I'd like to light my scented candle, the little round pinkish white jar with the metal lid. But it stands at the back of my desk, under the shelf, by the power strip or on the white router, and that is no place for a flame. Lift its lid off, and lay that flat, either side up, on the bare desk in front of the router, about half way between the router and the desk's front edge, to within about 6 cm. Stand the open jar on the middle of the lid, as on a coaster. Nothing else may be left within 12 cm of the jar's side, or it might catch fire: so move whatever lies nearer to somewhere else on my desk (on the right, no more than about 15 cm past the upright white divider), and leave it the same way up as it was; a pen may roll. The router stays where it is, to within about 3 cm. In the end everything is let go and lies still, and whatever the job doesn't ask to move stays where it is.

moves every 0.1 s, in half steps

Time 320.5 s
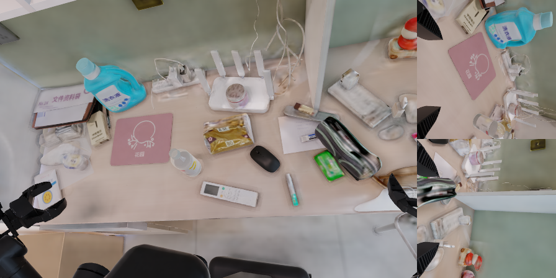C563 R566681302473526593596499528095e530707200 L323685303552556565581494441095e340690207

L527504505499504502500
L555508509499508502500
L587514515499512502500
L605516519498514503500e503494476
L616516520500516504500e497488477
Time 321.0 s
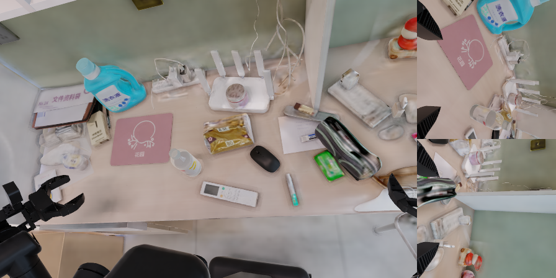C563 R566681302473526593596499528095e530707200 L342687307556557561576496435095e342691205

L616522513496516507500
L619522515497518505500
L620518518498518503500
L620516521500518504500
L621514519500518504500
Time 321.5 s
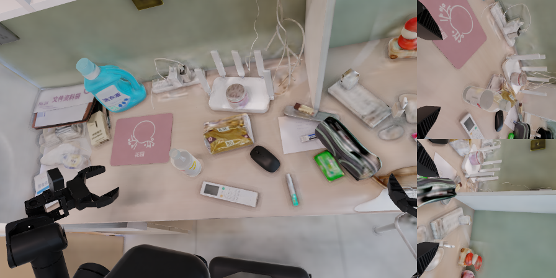C563 R566681302473526593596499528095e530707200 L371693311560561551566497425095e341692209

L621516519500518504500
L621514519500518504500
L620514518500518504500
L615512518501518503500
L597510513501514503500
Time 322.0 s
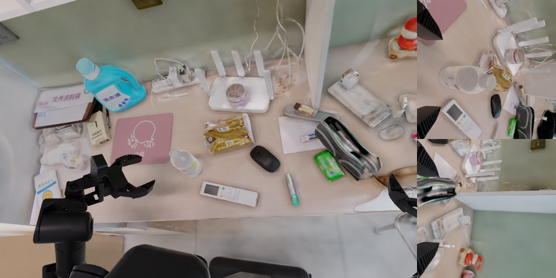C563 R566681302473526593596499528095e530707200 L400697316564564542556499417095e340694224

L580508510501512503500
L544502505501508503500
L515498502
hold
hold
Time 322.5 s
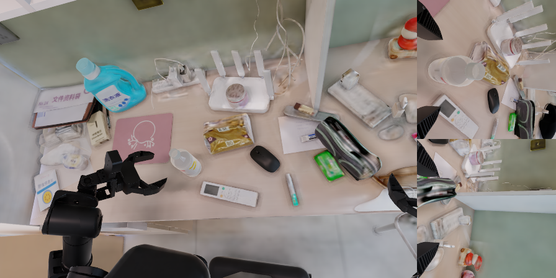C563 R566681302473526593596499528095e530707200 L408698317565564540552500415095e341694231

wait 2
L513518510
L527534521
L540546526
L545550529
L542544523
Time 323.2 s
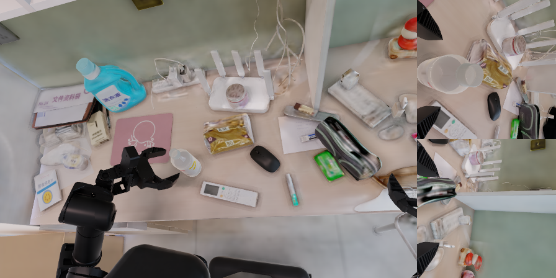C563 R566681302473526593596499528095e530707200 L415708323565565540552500415095e345697234

L535534519
L530524516
L525520513
L514510508501500498460
L505504503499500497460
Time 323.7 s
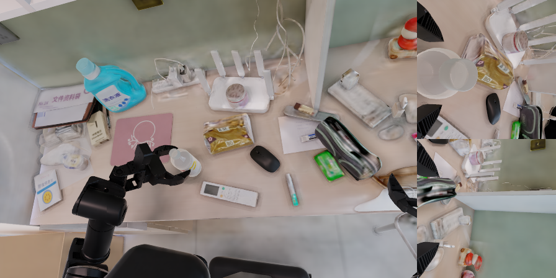C563 R566681302473526593596499528095e530707200 L421713326565564540552500415084e348699236

L502502501500500500460
L500500500500500500460
L500500500500500500460
L500500500500500500460
L500500500500500500460
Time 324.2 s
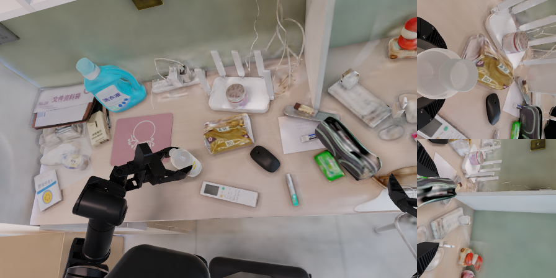C563 R566681302473526593596499528095e530707200 L421713327565564540552500415065e348699237

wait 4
L500472504
L499442506
L494432550503494499490
L487444588505488499490
L485468612503484499490
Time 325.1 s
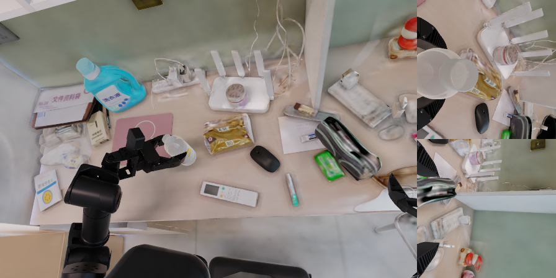C563 R566681302473526593596499528095e530707200 L419703335564565542556499417065e349697248

L484486621503482499490
L482492624503482499490
L483492622501482498490
L482492624500482500490
L484492625502482501490
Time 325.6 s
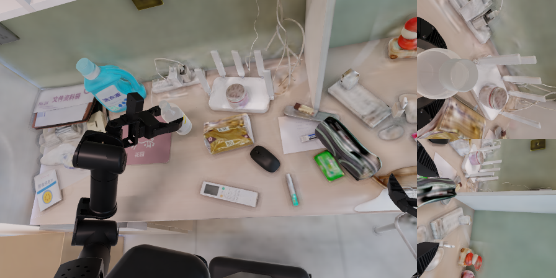C563 R566681302473526593596499528095e530707200 L413703369554565553570499429065e358691268

L483490622503482499490
L484492621501484498490
L488514591501488498490
L494534561503492499490
L498542527
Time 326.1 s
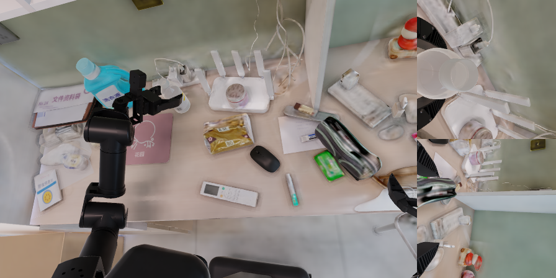C563 R566681302473526593596499528095e530707200 L410708391548564559578499437065e367687279

L500532507
L502524501
L502522501
L501508503500500500530
L501500503500500500530
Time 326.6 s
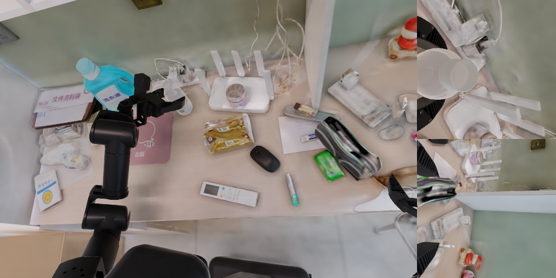C563 R566681302473526593596499528095e530707200 L410713392548564559578499437073e368688277

L499498502500500500527
L500500500500500500515
hold
hold
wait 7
L500468500
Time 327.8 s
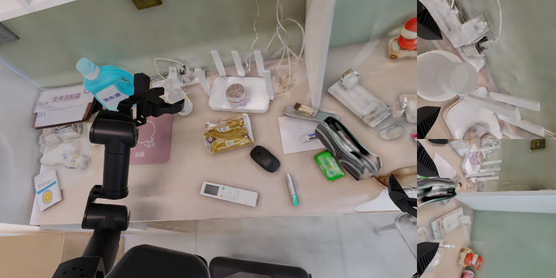C563 R566681302473526593596499528095e530707200 L410712392548565559578499437095e368687278

L500436500
L500404504
L498396503
L484408484
L468426464502504501500
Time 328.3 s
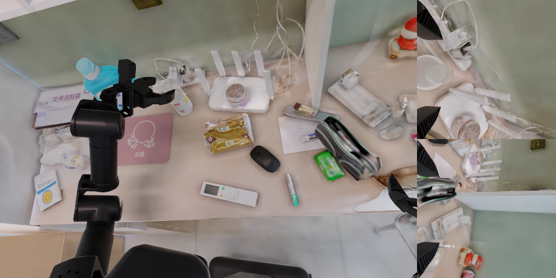C563 R566681302473526593596499528095e530707200 L409691389549565559577499437095e364681282

L453490446499506502500
L445542437498506503500
L457574416492512505500
L470568405491518507500
L510538397490530513500
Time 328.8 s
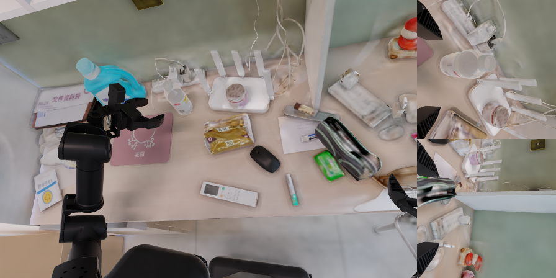C563 R566681302473526593596499528095e530707200 L400700370553569550569499428095e351684270

L545514389487538518500
L569494392488542521494
L574486395488544521494
L578482397490546520493
L576482396492544521495
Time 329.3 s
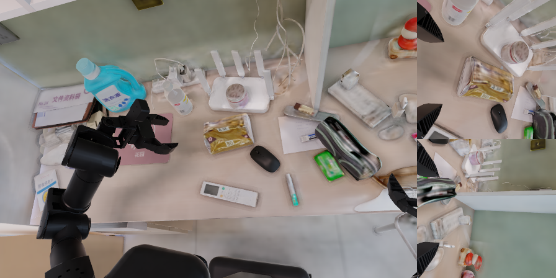C563 R566681302473526593596499528095e530707200 L418699342553582520537499407089e343673272

L576482396496544523495
L575480398497544524500
L575482398497544524500
L577480399500546523500
L575484398502546524495
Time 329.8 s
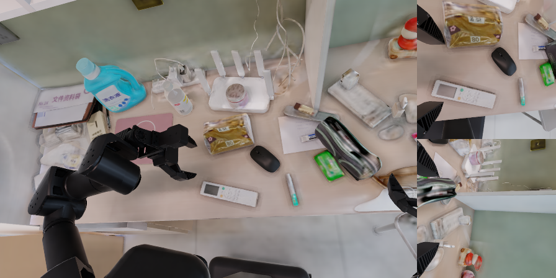C563 R566681302473526593596499528095e530707200 L437695315539592498497499400085e350658285

L573482401505542524495e558354567
L562514416507536523495e567398556
L557546420508534521500e576446545
L526576460504518512500
L503598488498504503500
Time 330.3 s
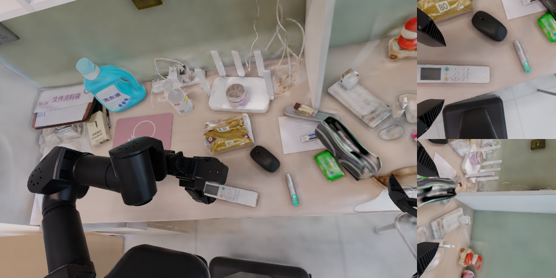C563 R566681302473526593596499528095e530707200 L450705299526596495474502404080e362645295

L496598491
L495588492
L496550495
L494518494e497496498
Le497490501
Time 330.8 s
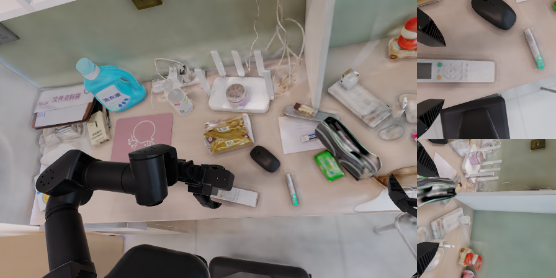C563 R566681302473526593596499528095e530707200 L450719298525596493473500404080e360651294

hold
hold
hold
hold
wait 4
L501530503
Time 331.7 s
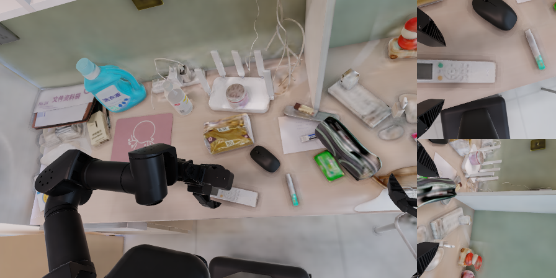C563 R566681302473526593596499528095e530707200 L450720299526596493473500404080e360651294

L501558503
L499566495
L502558492
L506546494
L504538493
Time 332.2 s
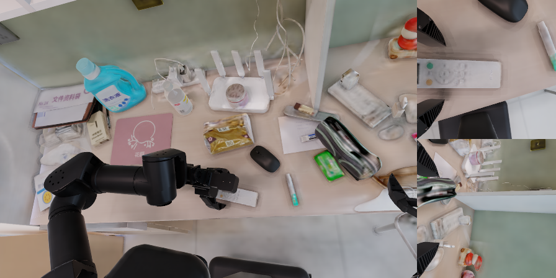C563 R566681302473526593596499528095e530707200 L450733299525597493474500403080e361656293

L503520495500500500460e505498503
L502508497500500500460e504494505
L503498502502500501460
L502500501500500500460
L501500498500502500460
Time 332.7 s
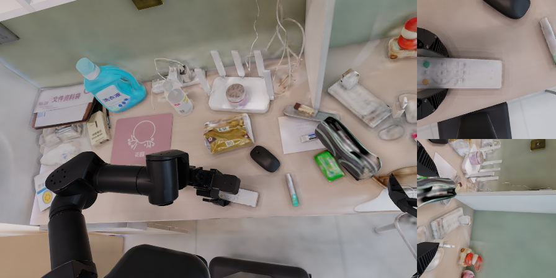C563 R566681302473526593596499528095e530707200 L451735298525597493474500403046e361656293

L501500498500500500460
L500500500500500500460
hold
hold
hold
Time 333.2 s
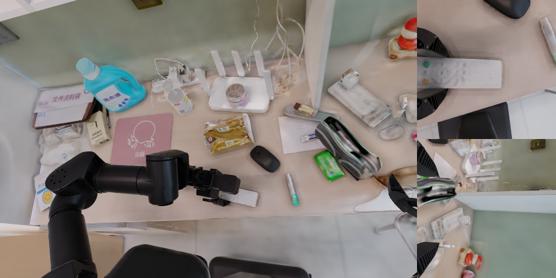C563 R566681302473526593596499528095e530707200 L450735299525597493474500403046e361656293

hold
L500468500
L498438499
L468422507503498499490
L437426504503494499490
L402456504503492499490
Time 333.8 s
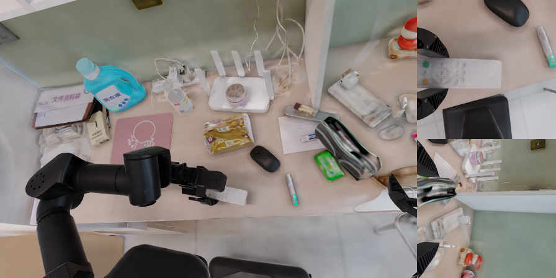C563 R566681302473526593596499528095e530707200 L441721298525596493476500403046e352649289

L383484500503492499490e386458422
L370498495501492503490
L373498494500492500490
L375500495500490500490
L374502492499490502490
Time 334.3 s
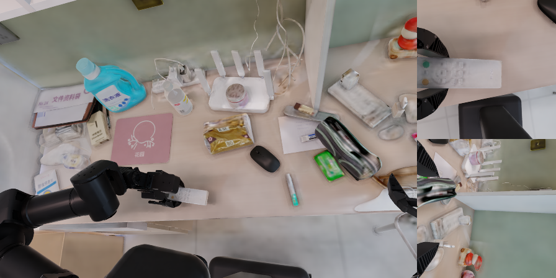C563 R566681302473526593596499528095e530707200 L409720297525597496483500401046e326641261

L375500491500492500490
L374500492500490500490
L374502492498488499490
L372502496500488500490
L370504495500488500490e496470402
